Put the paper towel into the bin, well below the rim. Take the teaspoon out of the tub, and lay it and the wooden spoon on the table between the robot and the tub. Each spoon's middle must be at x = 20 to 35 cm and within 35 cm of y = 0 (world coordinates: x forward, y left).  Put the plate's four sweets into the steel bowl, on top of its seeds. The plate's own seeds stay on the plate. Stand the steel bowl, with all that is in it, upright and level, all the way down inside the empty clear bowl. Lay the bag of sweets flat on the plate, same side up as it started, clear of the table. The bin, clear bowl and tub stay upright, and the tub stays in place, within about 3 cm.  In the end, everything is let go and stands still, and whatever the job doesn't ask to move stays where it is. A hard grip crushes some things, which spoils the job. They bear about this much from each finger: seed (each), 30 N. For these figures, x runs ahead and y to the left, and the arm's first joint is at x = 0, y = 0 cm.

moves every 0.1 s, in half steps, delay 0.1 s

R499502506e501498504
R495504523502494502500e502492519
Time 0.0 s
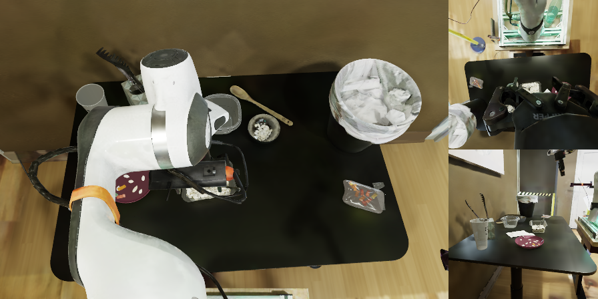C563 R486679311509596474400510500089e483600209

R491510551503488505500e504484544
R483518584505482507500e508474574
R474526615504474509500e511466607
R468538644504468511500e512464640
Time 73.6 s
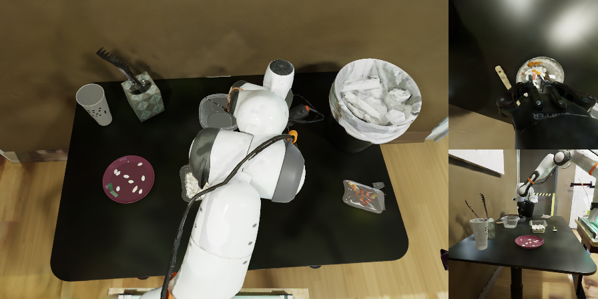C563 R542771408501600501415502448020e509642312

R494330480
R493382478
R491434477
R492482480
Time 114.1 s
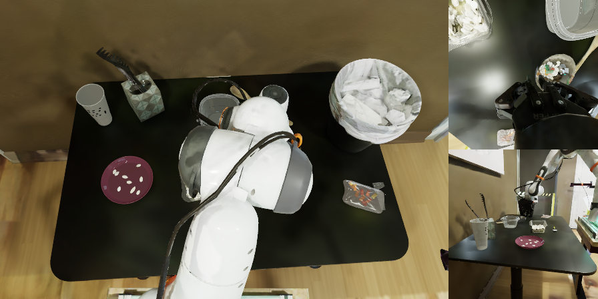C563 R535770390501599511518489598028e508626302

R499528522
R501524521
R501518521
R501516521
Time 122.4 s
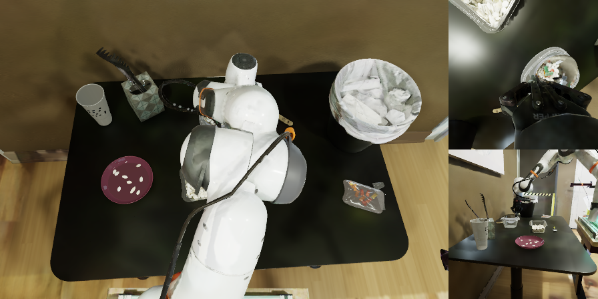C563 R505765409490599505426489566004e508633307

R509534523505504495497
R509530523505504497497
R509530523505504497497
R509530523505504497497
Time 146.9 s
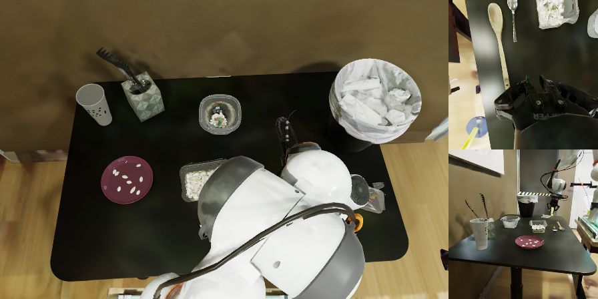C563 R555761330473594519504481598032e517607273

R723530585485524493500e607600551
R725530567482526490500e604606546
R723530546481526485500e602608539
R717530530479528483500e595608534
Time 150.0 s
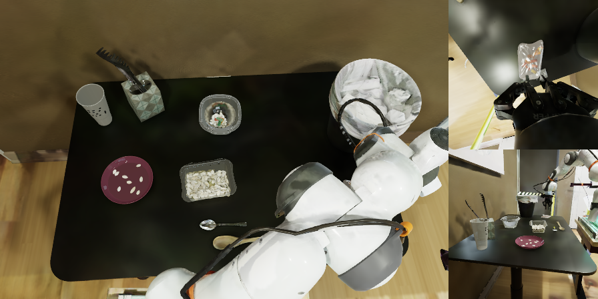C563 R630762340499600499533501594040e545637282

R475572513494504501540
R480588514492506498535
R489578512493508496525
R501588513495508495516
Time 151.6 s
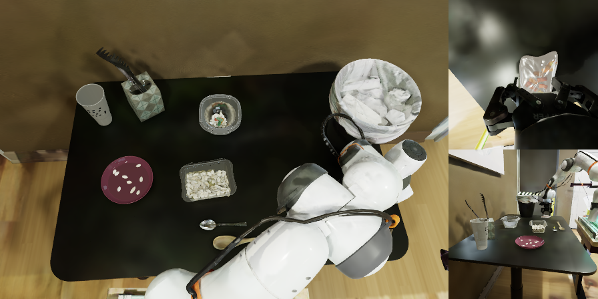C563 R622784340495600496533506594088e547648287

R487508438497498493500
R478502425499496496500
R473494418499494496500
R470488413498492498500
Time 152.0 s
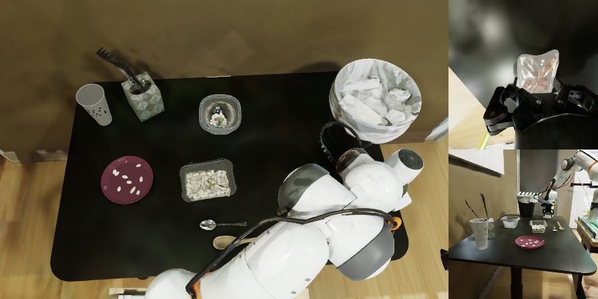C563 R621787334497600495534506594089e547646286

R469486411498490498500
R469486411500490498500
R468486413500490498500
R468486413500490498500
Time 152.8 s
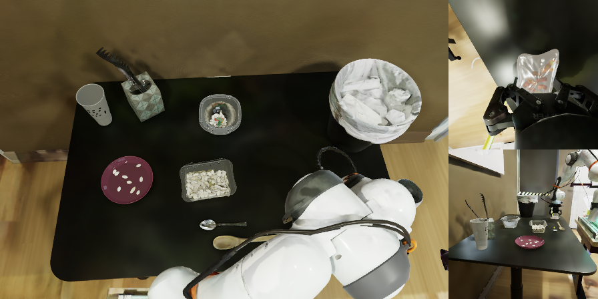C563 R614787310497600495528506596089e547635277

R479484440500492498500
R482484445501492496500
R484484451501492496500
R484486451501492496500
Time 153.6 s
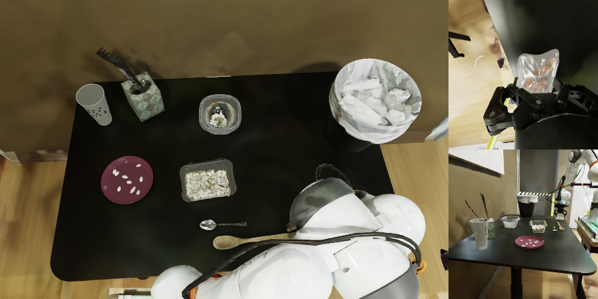C563 R610787298497600495524506597089e547631271

R495488468500494498500
R497488469500494498500
R496486470501494496500
R498488473501496496500
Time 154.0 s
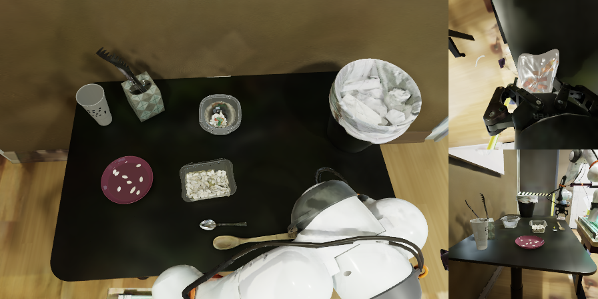C563 R609787294497600495523506597089e547630270

R497488479
R498488483
R501488488
R502488490
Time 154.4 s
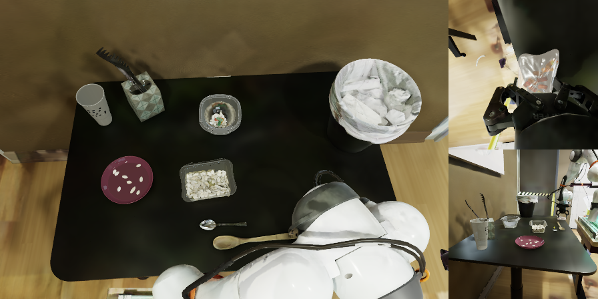C563 R609787293497600495523506597089e547629269

R502488490
R502488490
R502488492
R501492494
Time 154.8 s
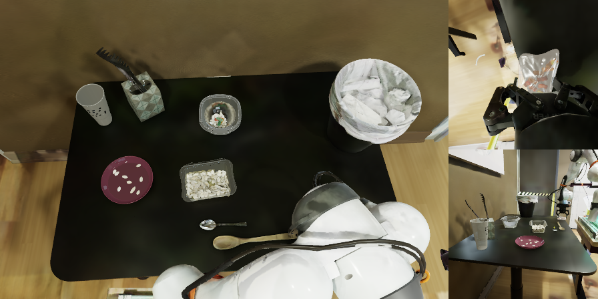C563 R609786292498600495522505597089e547629269

R501494496
hold
hold
hold
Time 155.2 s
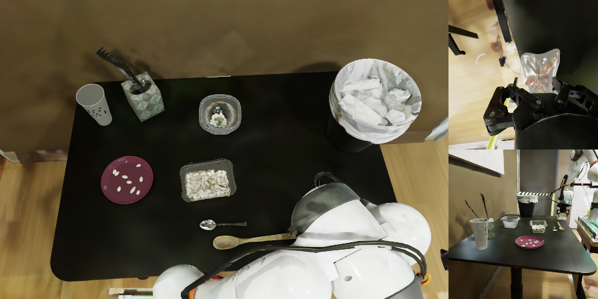C563 R609785291499600495522505597089e546628268

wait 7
R502500502509500498500
R502494502519500496500
R498498498534500493500
R495500493544502494500
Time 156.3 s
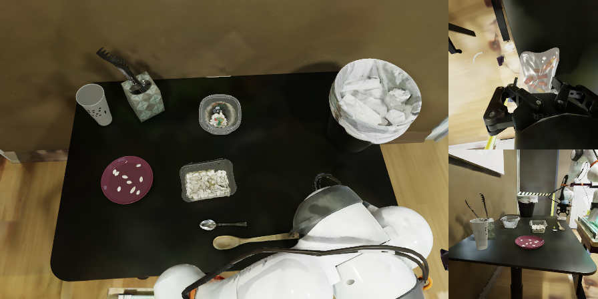C563 R610785292501600501520498598089e548628262

R495504493551502493500
R498508498553502491500
R501512506541504493500
R501514513526504496500
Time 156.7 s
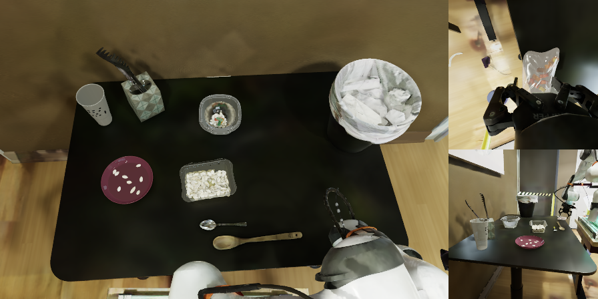C563 R609784289506597525519475595089e553629245

R501514525504504501500
R500512537491502504500
R504508538487504505500
R507508532482506506500
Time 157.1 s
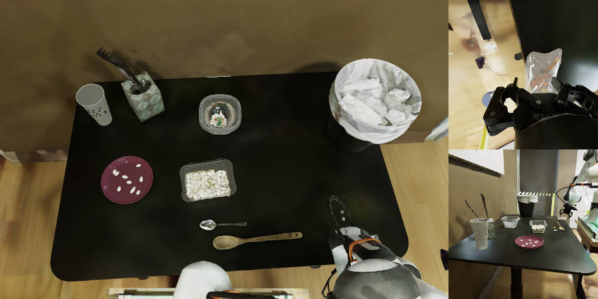C563 R609787290506596526518473595089e555631241

R507508522480508508500
R508504510484508507500
R503504505490508508500
R502502500494510507500
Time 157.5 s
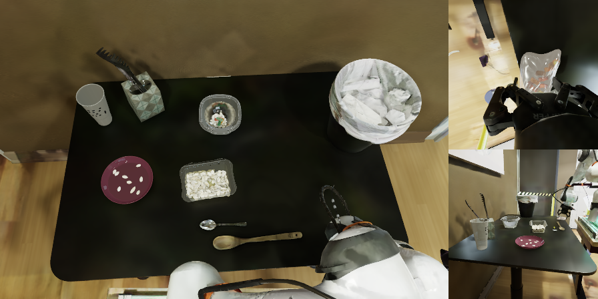C563 R609788294506598519517480597089e554631251

R501500494496510507500
R503500497497510505500
R500500500499510506500
R499498504499506506500
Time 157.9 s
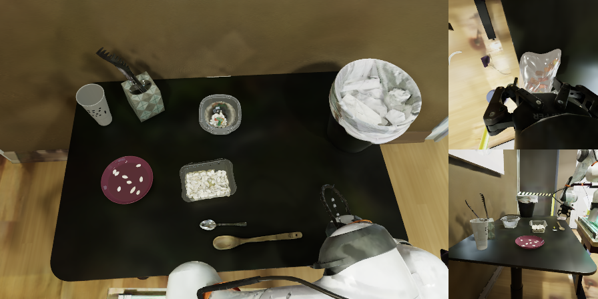C563 R610788293505598517519482597089e554631253

R499498504
hold
hold
hold
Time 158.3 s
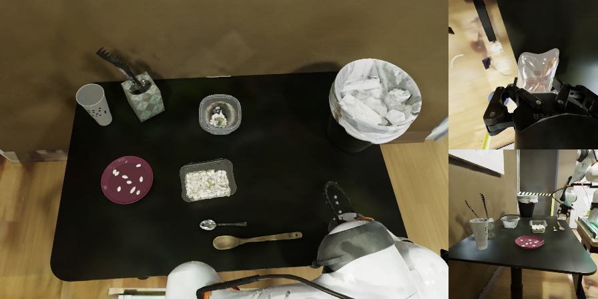C563 R610788294503599517521483596089e553631254

hold
hold
R498500500500500500460
R498500500500500500460
R498500500500500500460
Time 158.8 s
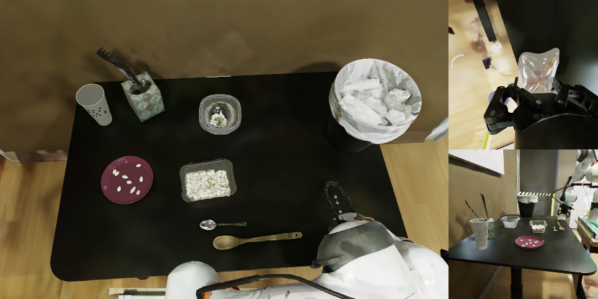C563 R610788294503599517521483596084e553631254

R498500500500500500460
R498500500500500500460
R498500500500500498460
R498486500
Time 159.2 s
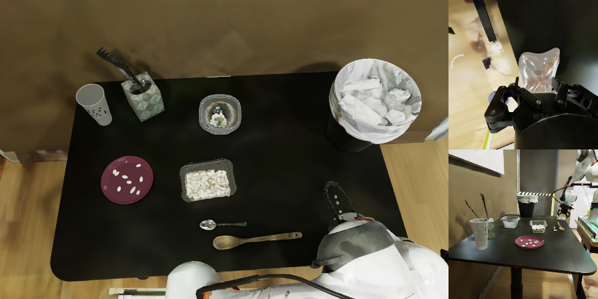C563 R610788294503599517521483596082e553630254

R498472500
R498450500
R498432500
R494408501
R491392502
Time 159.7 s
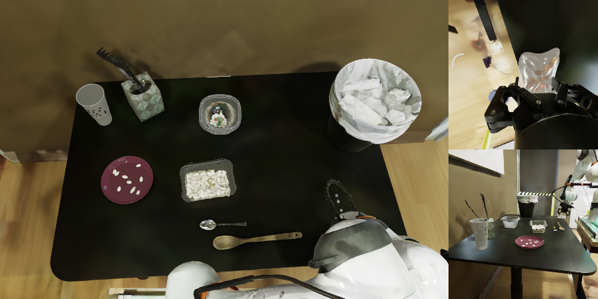C563 R611783293504599516521483596082e550627253

R489414502
R488442499
R489472495
R491492496
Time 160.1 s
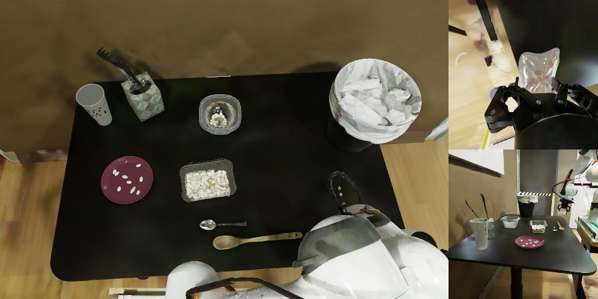C563 R611771294504599516521484596082e544619252

R494500499
hold
hold
hold
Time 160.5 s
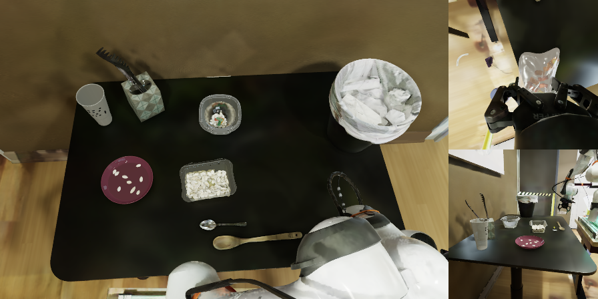C563 R609771293504599516521483596082e543618252

hold
R498500508e500500502
R490500526500492500490e497500514
R478496552500486500490e492498527
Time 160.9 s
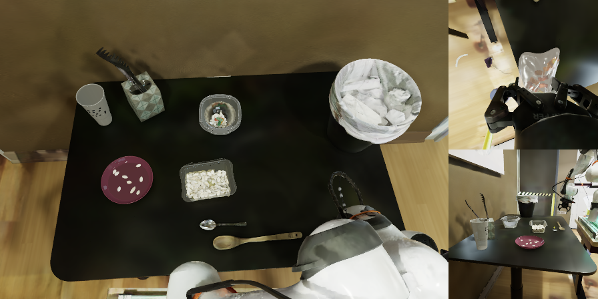C563 R609770294504598517522483596082e543618251

R462494586498478500490e486496546
R442490620498470500490e477494565
R420486648496462499490e466490578
R399480668496456499490e454488588
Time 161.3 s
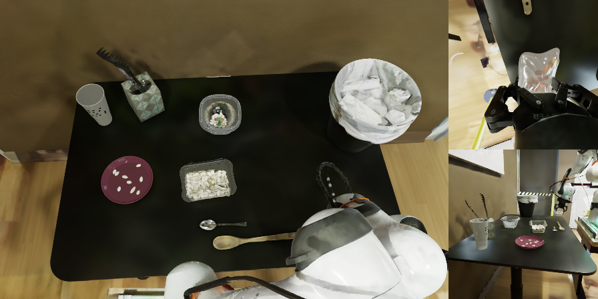C563 R602770310501598518509482598082e541618258

R375474681496450499490e442484596
R353470688496446499490e429482597
R328468689497442497490e416482598
R305466686497440497490e403482593
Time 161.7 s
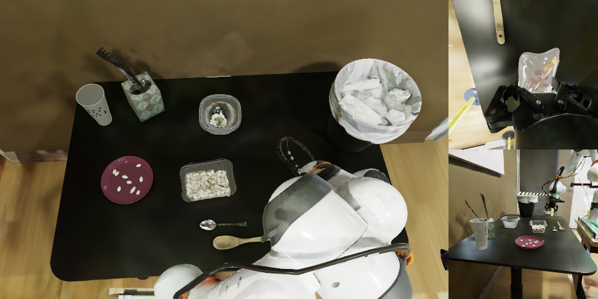C563 R582767335497598517486482597082e534616270

R281466674497436497490e392482588
R257464659497434497490e384482580
R241464639499432496490e374482568
R226464615499430496490e369482555
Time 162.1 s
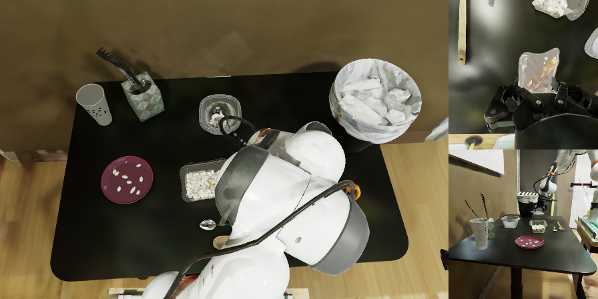C563 R545763363491598515455482588082e519614283

R218464588499430496490e366482542
R212464560499430496490e367482527
R213464536501430496490e370482514
R221464511501432496490e375484501
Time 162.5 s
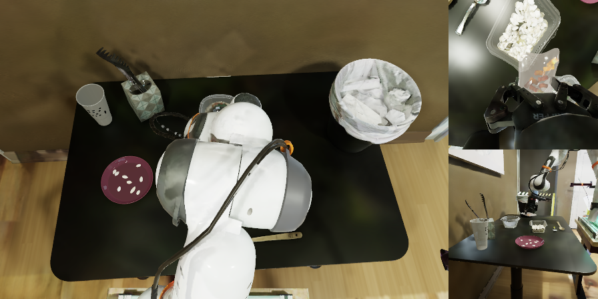C563 R497758377486598511428483567082e500612290

R232464487501434496490e381484490
R249466468501438496490e389486481
R270468455500442498490e401486476
R295470446502446498490e412488470
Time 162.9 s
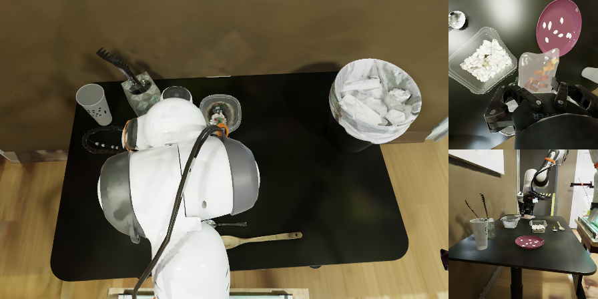C563 R452754374484598506410483539082e483610289

R322472442502452498490e425490469
R351476444502458498490e437492469
R382478449502464498490e449492472
R414482462500472498490e460494477
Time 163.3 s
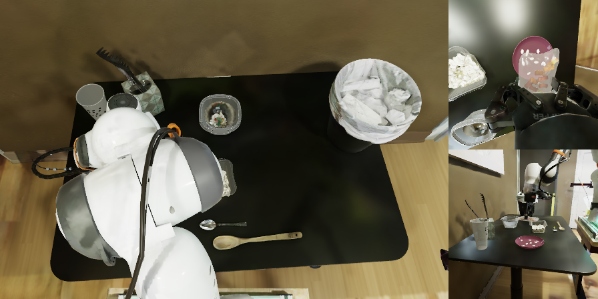C563 R421751363482598502403482517082e471608286

R450486478500480498490e473496484
R480490496500488498490e486498491
R498494508502492498490
R505494513
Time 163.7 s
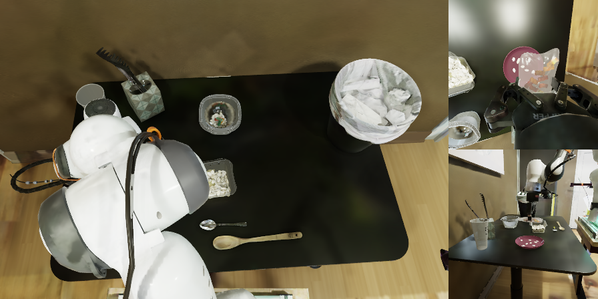C563 R412749358482598501402482509082e467608283

R506496512
R502494511
R500494510
R498494508
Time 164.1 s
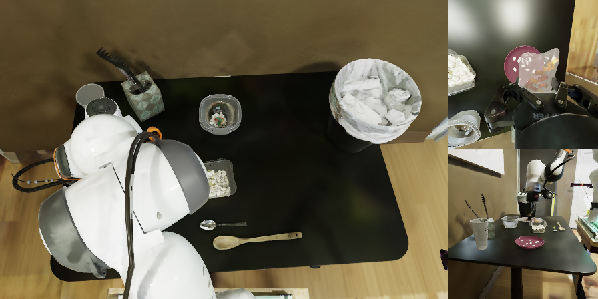C563 R413749359483598501402483507082e467608283

R497496505
hold
hold
hold
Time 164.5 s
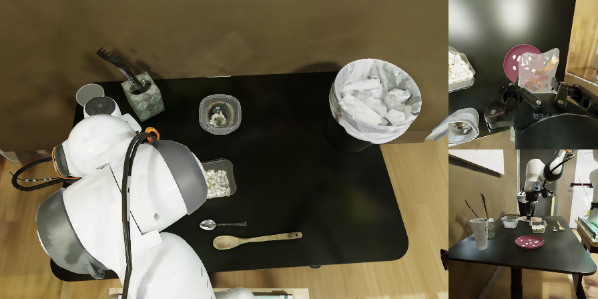C563 R412748359483599501402483506082e467608283

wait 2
R502532498
R502562498
R502588498
R502610502
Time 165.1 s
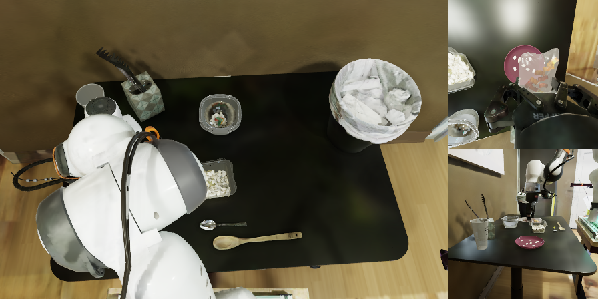C563 R413751359483599500402483506082e466609284

R499620506
R498618510
R493588513
R492578517
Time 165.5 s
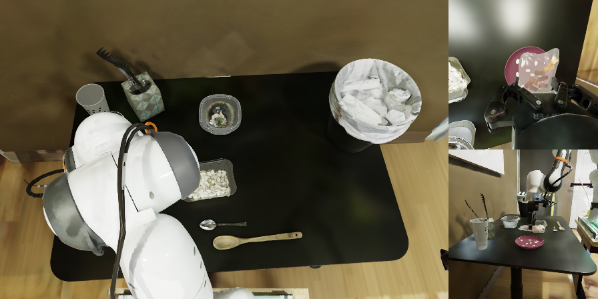C563 R414765357484599499401484506082e463615291

R490568518
R490562516
R491560514
R493554513
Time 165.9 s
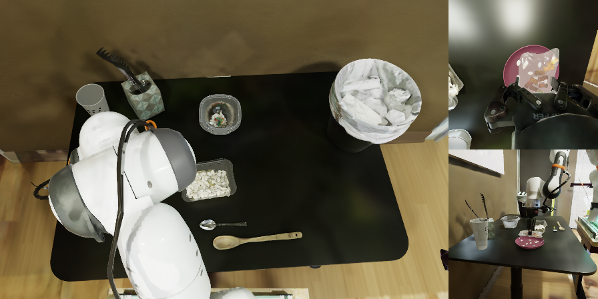C563 R414774358484599499401484506082e461621297

R493548513
R493542513
R493540513
R493532511
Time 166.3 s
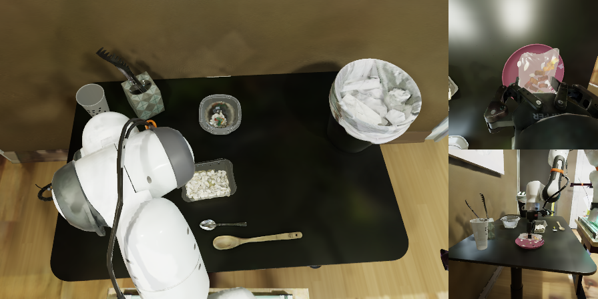C563 R414778358484599499401484506082e460624299

R493532511
R493532511
R493530511
R494528509
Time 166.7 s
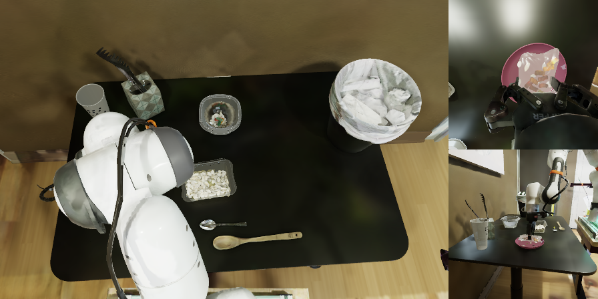C563 R414780358484599499401484506082e460626300

R494524509
R494520509
R494518509
R494516509
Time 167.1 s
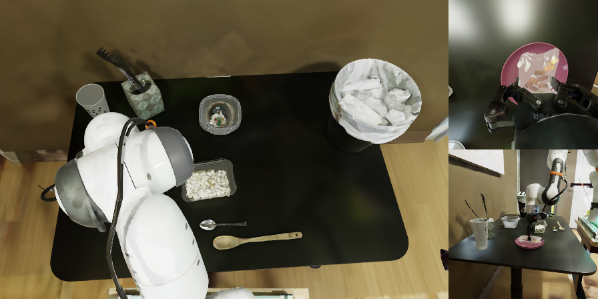C563 R414781358484599500402484506082e460627301

R495516505
R495512503
R496506501
R496500501
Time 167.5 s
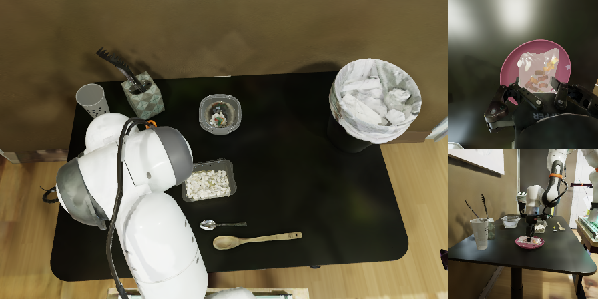C563 R414784359483599501402483507082e459628302

R496496499
R497494497
R498496498
R502496498
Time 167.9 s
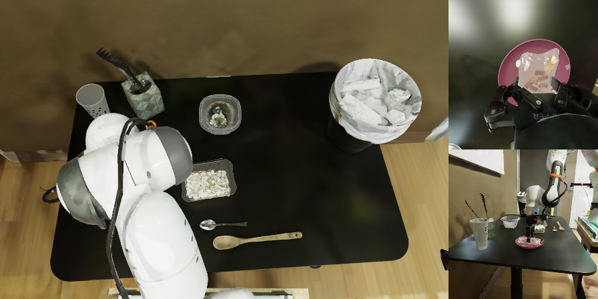C563 R413784359483599501402483506082e459629303

R502496498
R504496499
R503496497
R501496496
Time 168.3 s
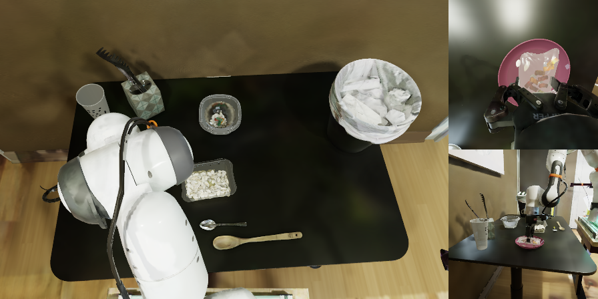C563 R413784360483598501402483507082e460629303

R501496496
R501498496500500500514
R503498497500500500507
R503498497500500500507
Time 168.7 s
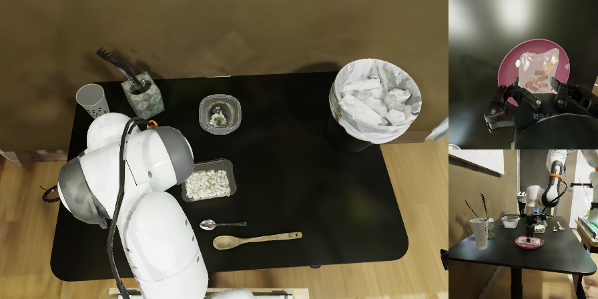C563 R413784359483598501402482507084e460629303

R503498497
R503498497
R503498497
R507488497
R511476498
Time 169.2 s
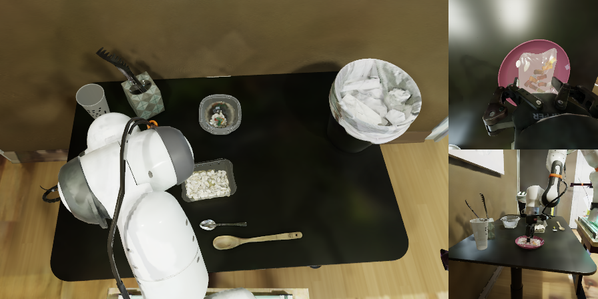C563 R413784359483598501402482507088e460628303

R512442503
R513410505
R513374513
R514350518
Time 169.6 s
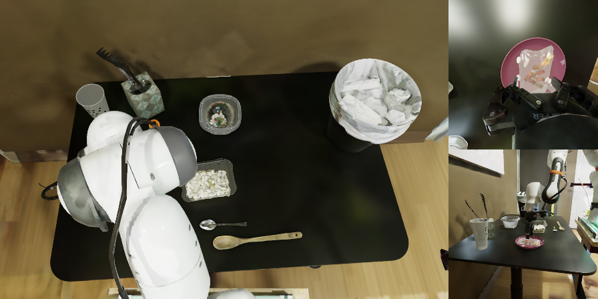C563 R414775362482598503402482507088e463622298

R513336523
R514332528
R513382517
R511434507495502497500
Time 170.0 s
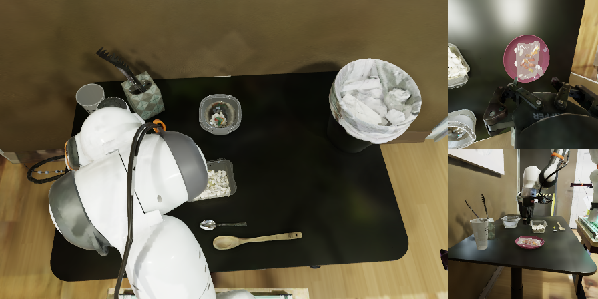C563 R415751367481598503402481506088e467612289

R509480498495502495500
R505506495495502495500
R505514497495502495500
R504510501
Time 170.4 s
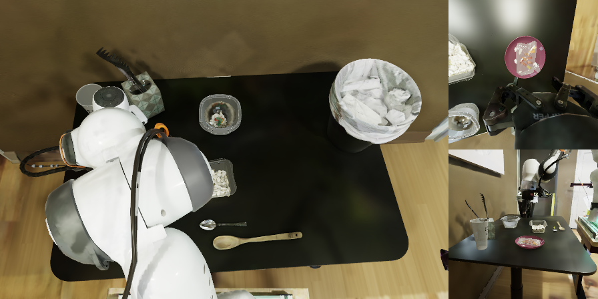C563 R416747366482598502402481505088e469609285

R501508504
R497506505
R492504506
R492502506
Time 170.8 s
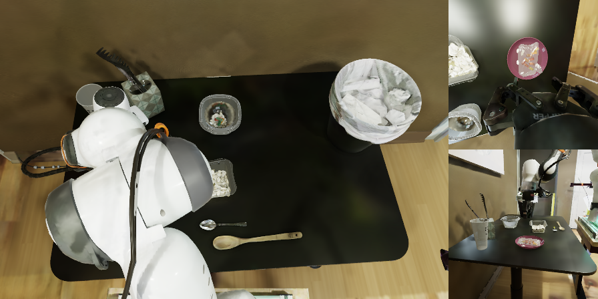C563 R417748366483599501402483506088e468609285

R494502507
R497502505
hold
hold
